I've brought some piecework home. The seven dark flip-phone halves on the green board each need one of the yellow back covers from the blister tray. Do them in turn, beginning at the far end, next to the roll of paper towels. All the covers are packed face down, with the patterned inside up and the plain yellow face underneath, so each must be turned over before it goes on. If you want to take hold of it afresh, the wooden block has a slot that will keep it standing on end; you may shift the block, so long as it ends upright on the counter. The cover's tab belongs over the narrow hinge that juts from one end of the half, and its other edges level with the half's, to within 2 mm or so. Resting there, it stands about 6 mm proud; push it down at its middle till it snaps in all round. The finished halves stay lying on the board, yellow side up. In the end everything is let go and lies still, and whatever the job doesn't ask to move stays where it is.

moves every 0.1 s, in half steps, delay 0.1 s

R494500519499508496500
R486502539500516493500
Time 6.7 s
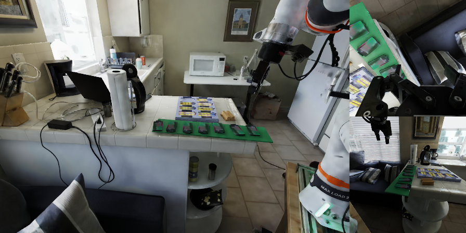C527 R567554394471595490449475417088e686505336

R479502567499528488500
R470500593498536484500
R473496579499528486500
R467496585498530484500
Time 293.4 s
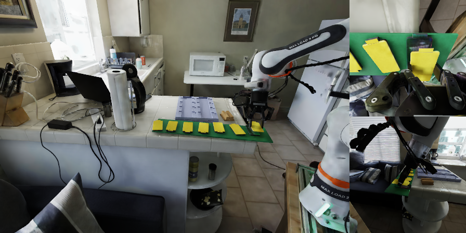C527 R597606427493591460599500483048e670494369

R491514521503498498490
R491514519
R492516516
R494514512
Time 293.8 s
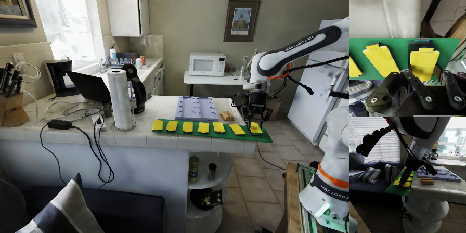C527 R596608428494592461598499483048e668493370

R494512509
R493508507
R493506507
R493506507
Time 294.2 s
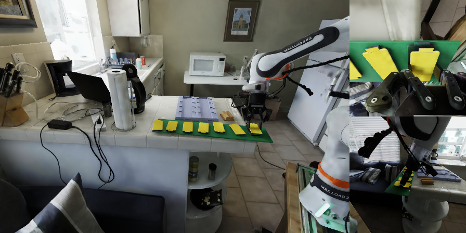C527 R596609429494592461598499483048e667493370

R493506507
R495504506
R496502505
R499500506
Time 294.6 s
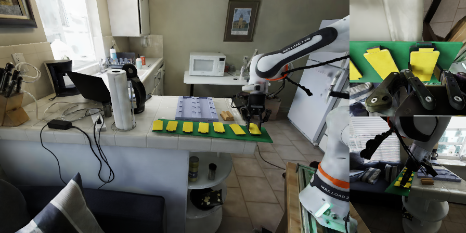C527 R596610429494592461599499483048e666493371

R499498506
hold
hold
hold
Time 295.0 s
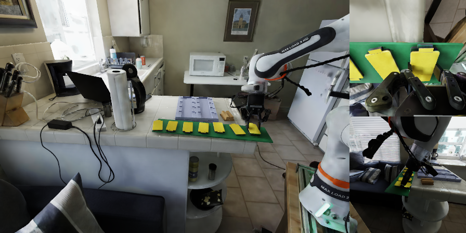C527 R595610430495592461599499484048e665493371

hold
hold
hold
R500498493499502498490
R499498488
R499498488
R499498488
R500498493
R500498497
R500498497
R500498497
R500498497
R500498497
R500498497
R502498496
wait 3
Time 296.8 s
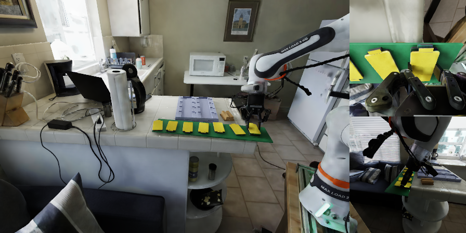C527 R596610430495592461599498483048e665493371

hold
R500498500502498499514
R500498500502498499514
R500498500502498499514
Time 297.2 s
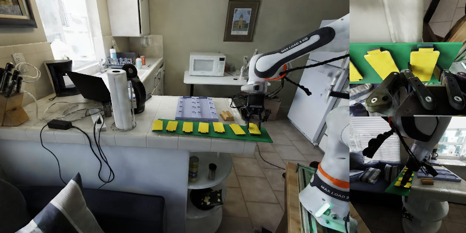C527 R596610429495592461598498483052e665493371

R500498500502500499507
hold
hold
hold
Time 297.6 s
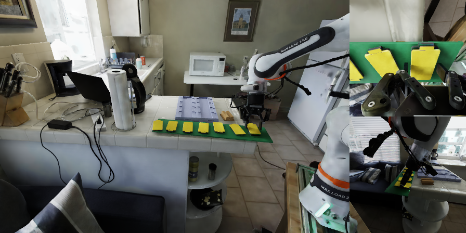C527 R595610429495592461598498483062e664492371

hold
hold
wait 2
R503494500503500500500
R501490502507500500500
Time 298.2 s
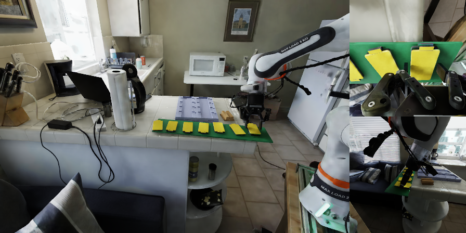C527 R595610429496592461598497483062e665493371

R500486500507500500500
R500482497516500498500
R502484496523500498500
R500488493526500499500
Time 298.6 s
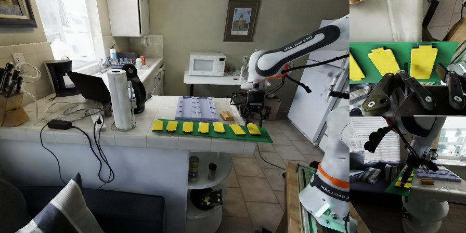C527 R596607431498594467598496483062e667493369

R496490491533500501500
R493494493538500502500
R491500491544500503460
R491504491546500502460
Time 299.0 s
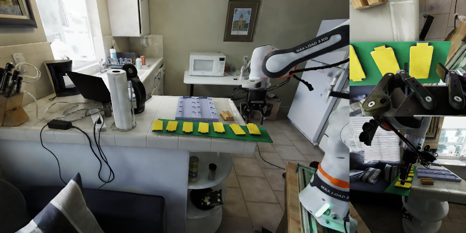C527 R596604432502599483598495483061e673495363

R493510487532500504460
R495514486518500504460
R496520491507500507461
R496524495502500506471
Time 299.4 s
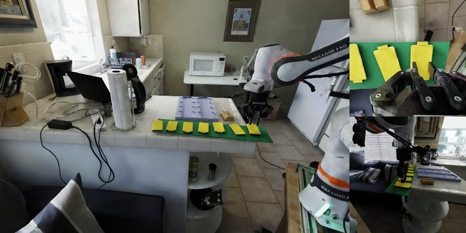C527 R595603431503600499598497483024e679497356

R495530496501498504481
R495534496501498504490
R496530498
R497534500
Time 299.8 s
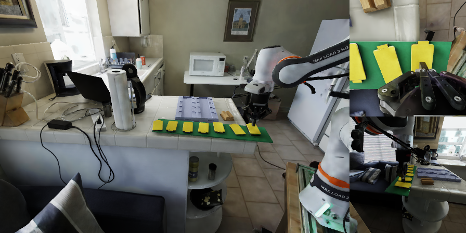C527 R595605430501600500599499483000e679497356

R498536501
R498532501
R500534497
R502534496497500500500
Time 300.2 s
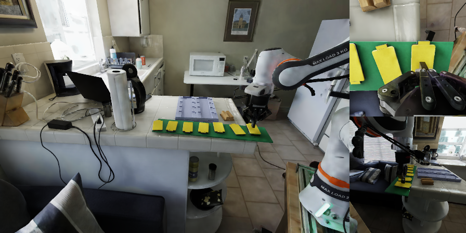C527 R595606430501600500599499483000e679497356

R502534496
R504534495
R503536493497500500500
R503534493
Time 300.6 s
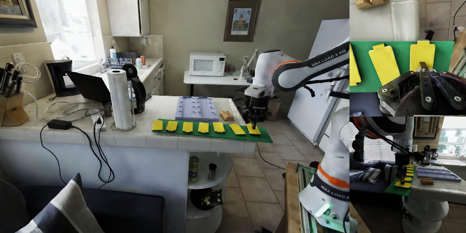C527 R596608430502600500599498483000e678497356

R504538492
R506542488496500498500
R508542487
R508542487e491496519
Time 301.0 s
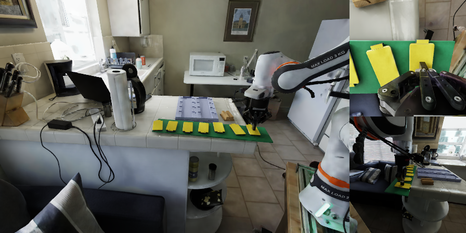C527 R596609429503600499599497483000e677497357

R509546486493500497500e490494520
R511548485493500497500
R500500500500500500500
hold
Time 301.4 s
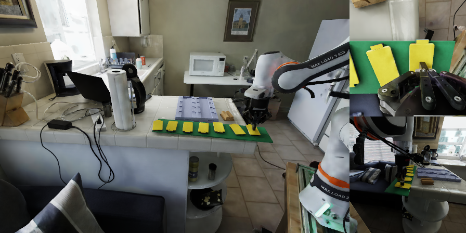C527 R596609429502600499598497483000e678497357

hold
R498502497
R498504497
R498504497
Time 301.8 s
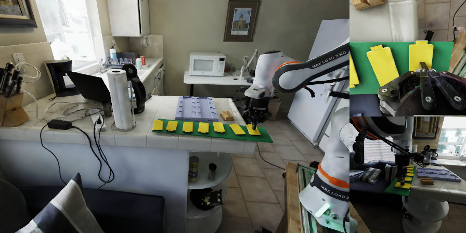C527 R596609430503600500598497482000e678497357

R498504497
R499504498
hold
hold
hold
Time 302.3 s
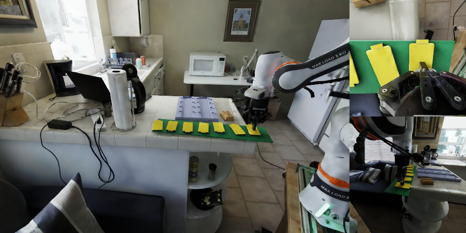C527 R596609429503600499598497483000e679497357

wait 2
R498484501
R498466501
R498440501500500500540
R497420500500500503540
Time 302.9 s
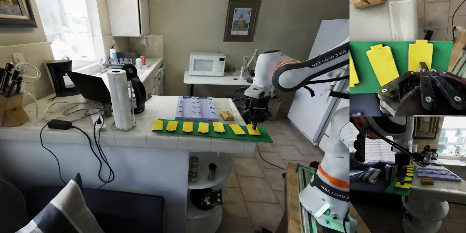C527 R596608430504600499598496483002e679497357

R495402496500500503540
R494390492498500504540
R492392489498500504540
R491396487498500504540
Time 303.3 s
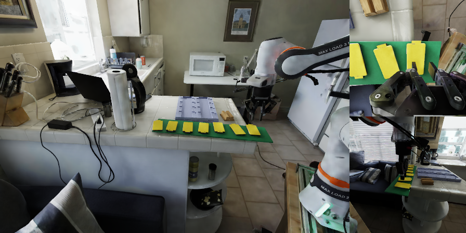C527 R597595431504600500598496483036e683500355

R491410487498500504540
R491422487498500504538
R491448487498500504529
R488470487497498502520
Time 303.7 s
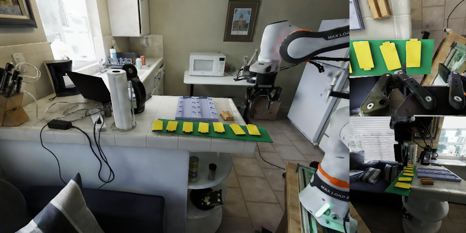C527 R597582431504600501598496482073e686502354

R489486485497498502511
R489492485
R489494485
R489494485
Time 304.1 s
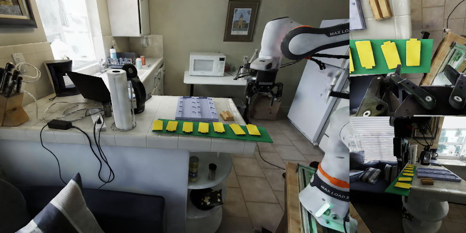C527 R597580431504600501598496482088e687502353

R492494489
R496496495
hold
hold
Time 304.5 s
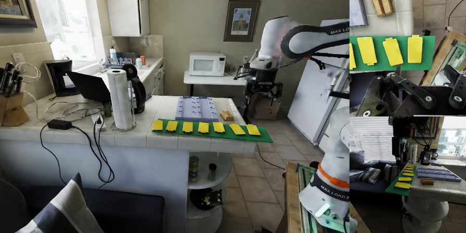C527 R596580429503600499598497483088e686502353

R504500502
R504500502
hold
hold
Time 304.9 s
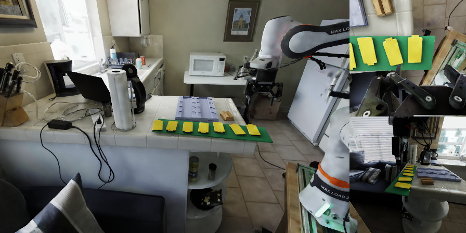C527 R596579429503600499598497482088e686502353

hold
hold
hold
hold
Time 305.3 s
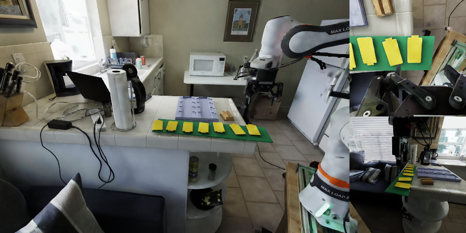C527 R596579430503600499598497483088e686502353

hold
hold
hold
hold
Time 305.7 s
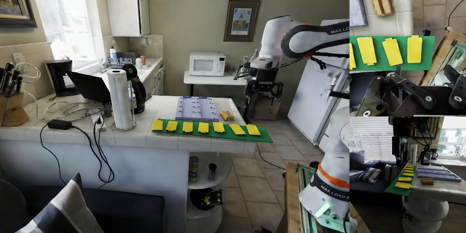C527 R596579430503600499598497483088e686502353

hold
hold
hold
hold
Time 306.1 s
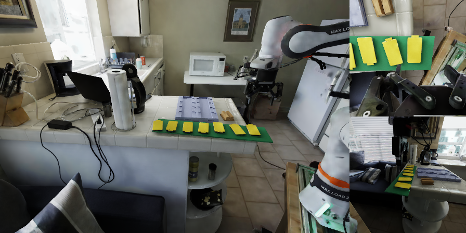C527 R596579430503600499598497483088e686502353

hold
hold
hold
hold
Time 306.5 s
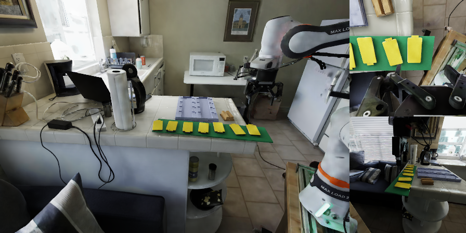C527 R596579429503600499598497483088e686502353

done
